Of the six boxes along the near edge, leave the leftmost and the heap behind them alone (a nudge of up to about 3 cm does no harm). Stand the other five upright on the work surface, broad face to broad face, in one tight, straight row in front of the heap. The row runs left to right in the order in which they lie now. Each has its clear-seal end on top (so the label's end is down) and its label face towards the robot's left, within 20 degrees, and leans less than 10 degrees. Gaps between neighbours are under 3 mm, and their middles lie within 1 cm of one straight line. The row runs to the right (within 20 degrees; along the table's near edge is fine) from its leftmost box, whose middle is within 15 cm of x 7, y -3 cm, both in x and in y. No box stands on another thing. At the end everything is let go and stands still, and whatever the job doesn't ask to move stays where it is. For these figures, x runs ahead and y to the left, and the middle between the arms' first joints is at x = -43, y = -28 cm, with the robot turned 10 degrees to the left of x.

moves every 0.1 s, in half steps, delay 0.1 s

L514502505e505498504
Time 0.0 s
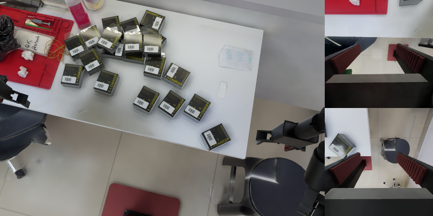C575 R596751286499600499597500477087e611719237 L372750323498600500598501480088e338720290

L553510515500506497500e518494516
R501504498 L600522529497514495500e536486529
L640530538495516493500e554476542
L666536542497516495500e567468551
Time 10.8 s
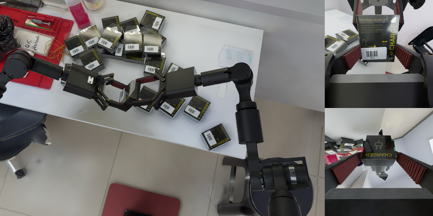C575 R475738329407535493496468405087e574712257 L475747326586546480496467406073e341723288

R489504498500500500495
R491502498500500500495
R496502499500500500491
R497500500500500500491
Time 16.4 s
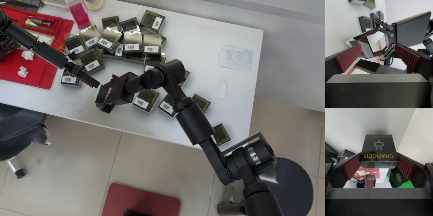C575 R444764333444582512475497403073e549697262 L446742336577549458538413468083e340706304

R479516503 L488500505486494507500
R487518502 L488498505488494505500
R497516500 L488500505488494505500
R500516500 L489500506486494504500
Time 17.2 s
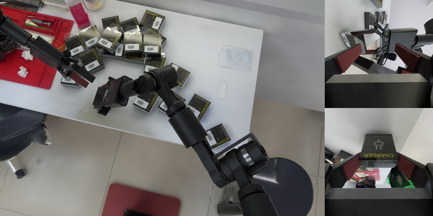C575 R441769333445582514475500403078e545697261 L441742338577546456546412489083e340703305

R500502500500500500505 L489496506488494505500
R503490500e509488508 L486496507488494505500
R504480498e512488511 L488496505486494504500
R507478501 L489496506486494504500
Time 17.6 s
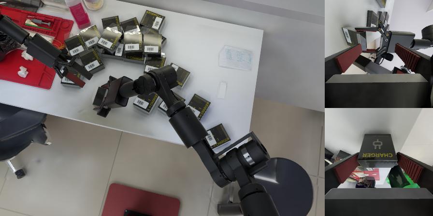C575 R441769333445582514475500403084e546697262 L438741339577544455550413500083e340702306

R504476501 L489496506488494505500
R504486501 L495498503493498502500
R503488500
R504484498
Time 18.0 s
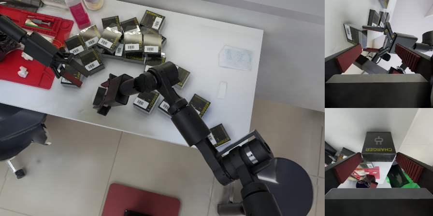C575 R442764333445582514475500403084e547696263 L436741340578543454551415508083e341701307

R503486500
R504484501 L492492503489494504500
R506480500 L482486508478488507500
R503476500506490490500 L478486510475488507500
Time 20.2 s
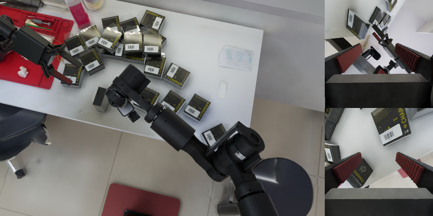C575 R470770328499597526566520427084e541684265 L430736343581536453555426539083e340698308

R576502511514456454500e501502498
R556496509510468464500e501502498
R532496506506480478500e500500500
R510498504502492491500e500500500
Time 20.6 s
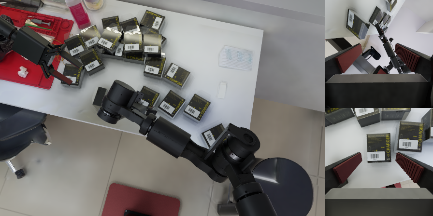C575 R484770330519591537588502452084e541684264 L430736343581536453555426539083e340698308

hold
hold
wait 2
R497510500 L507504498
R497522500 L517508496
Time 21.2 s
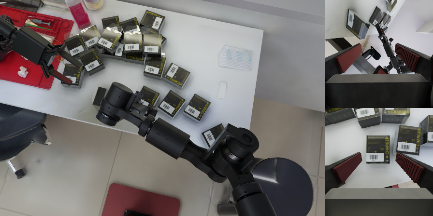C575 R485770330520590539589500454084e540684264 L430736342581536453555426539083e340698308

R499528502 L520510496
R500528503 L520508496
R500528503 L521508494501500498500
R502528501 L521508494
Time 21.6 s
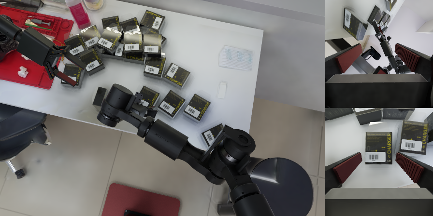C575 R484775331520590539589500454084e539686263 L434737342581535453555426538083e342699308

R503528503 L520508496
R503528503 L521508497
R502520501500502500495 L522506496
R502514501500502500495 L521504494
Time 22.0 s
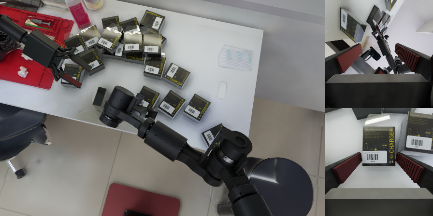C575 R485781332520590539589500454084e538688262 L438739341581535453555425538083e343700308

R500506500500500500495 L521504494
R500502500500500500491 L520502496
R500500500500500500491 L513500498
R500488500500500500491 L514494496
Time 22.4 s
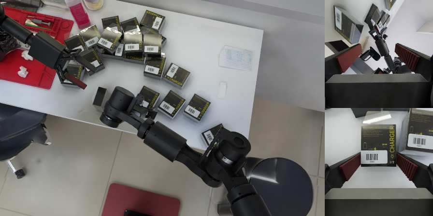C575 R485782332520590538588500453075e538688262 L442739340581535453555425538083e345701308

R500478500500500500491 L520488496
R500474500500500500495 L522486496
R499472502500500500495 L522484496
R499472502500500500495 L524484494
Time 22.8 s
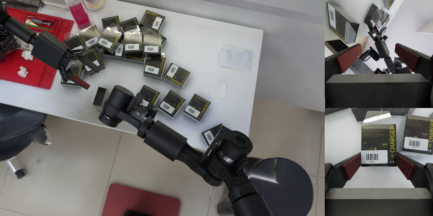C575 R485778331521590538589500453073e538687262 L446737339581535453555426539083e345702308

R499472502502500501506 L524484494
R500482500 L514492496
R500494500 L503498500
hold
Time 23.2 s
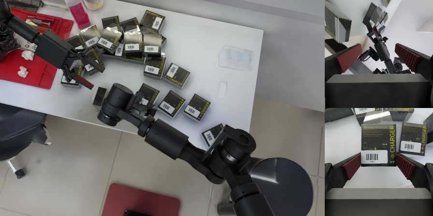C575 R485774331520590539589500454073e540686264 L449735338581535453555426538083e346702308

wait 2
R503496508503494497500e500500500
R509484526512478486500e509504502
R510466543524456473500e520508504
R505450552533440462500e530512505
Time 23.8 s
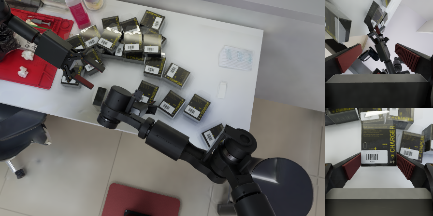C575 R486771335521586547594496465073e541686264 L450735339581535453555426538083e346702308

R492438549538428454500e537514506
R475430531541422448500e543514506
R458428503542422446500e546514506
R447434475539424446500e546512506
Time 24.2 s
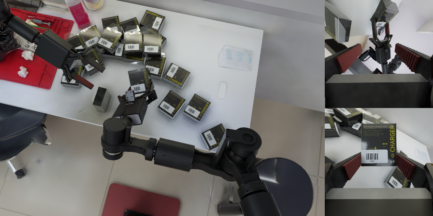C575 R483757343513561578592464512073e549689265 L450735339581535453555426538083e346702308

R442444451535430451500e544510504
R447456440531442461500e537508503
R461470442524456473500e528506501
R476486460515474483500e518504500
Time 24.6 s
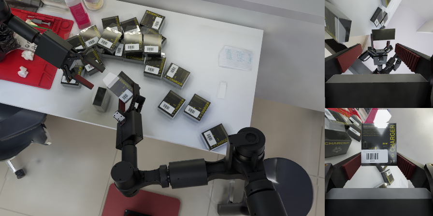C575 R471746334489539592562430537073e557690266 L450735339581535453555426538083e346702308

R492496485505490494500e506502500
R498500496
hold
hold
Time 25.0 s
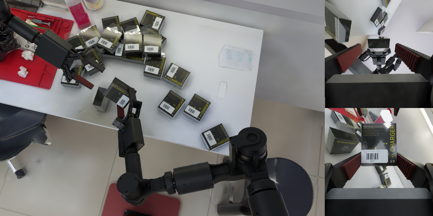C575 R470745330483535592555426538073e559691266 L450735339581535453555426538083e346702308

hold
L510504495
L519508490
L522510487
L521510489
L521510489
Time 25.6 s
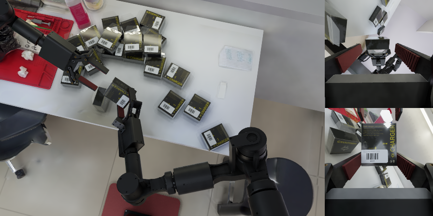C575 R470745330483535592555426538073e559691266 L453735337581535453555425538083e347703307

L521510489
L522508487
L520508486
L520510486
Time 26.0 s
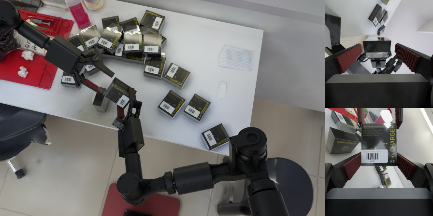C575 R470745330483535592555426538073e559691266 L458737335581535453555425538083e349705307

L519512487
L519510487
L522510487
L516508490500498500495
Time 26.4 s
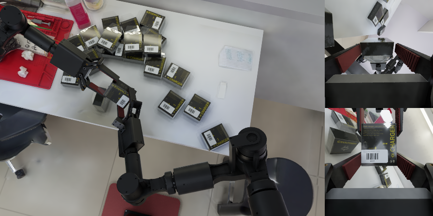C575 R470745330483535592555426538073e559691266 L462739332581535453555425538083e350707306

L509504492500498500495
L503502497500500500495
L500502500500500500491
R500498500500500500514 L500500500500500500491
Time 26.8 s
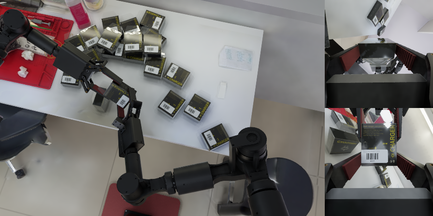C575 R470745330483535592555426538073e559691266 L464740331581535454554426539078e350708305

R501498498500500500513 L501500498500500500491
R498500499500500500511 L501500498500500500491
R500500500500502500505 L500500500500500500495
R498494490 L490494502500500500495
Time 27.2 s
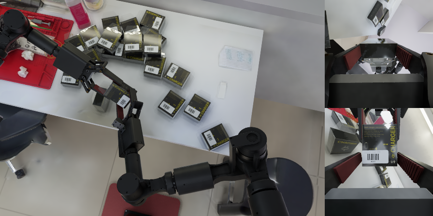C575 R469745330483535592555426538084e559691266 L464741331581536454555426539073e349708305

R496488480 L480488504500500500495
R496484478 L478486504500500500506
R494484476 L478484504
R494484476 L476486503
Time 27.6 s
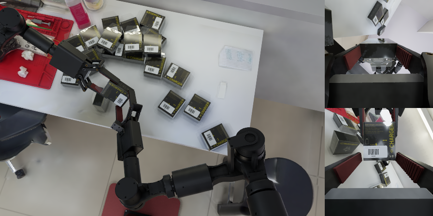C575 R469742327484535592555426538084e558691266 L461738332581535454554425538073e348707305

R494486476 L475486504
R494484476 L476486506
R497484476 L478486504
R498490487 L487490502
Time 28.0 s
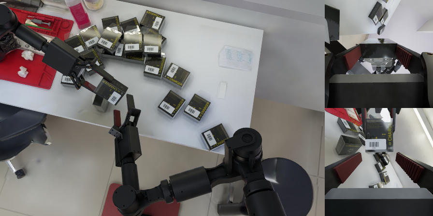C575 R468739322484535592555426538084e556690266 L456735333581535454554425538073e345706305

R498498496 L496498502
hold
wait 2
R508504507497504500500e502498501
R529518528492514503500e504498501
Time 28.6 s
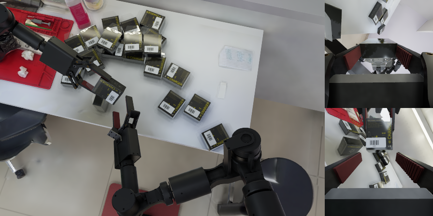C575 R468739321484535592555426538084e556690266 L455735333581535454554425538073e344705305

R559536551482528508500e509498502
R586552565473544513500e510496504
R611564568466556518500e510494504
R623574557460564524500e514492505
